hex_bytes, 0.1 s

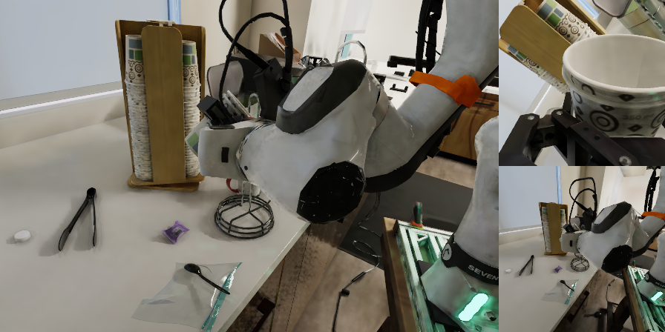R -38 205 536, -38 17 91, 66 74 13, 80. Camera 521, 4 48 88, 100 -9 0

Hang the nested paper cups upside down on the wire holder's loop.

8067F582280E80081B19D
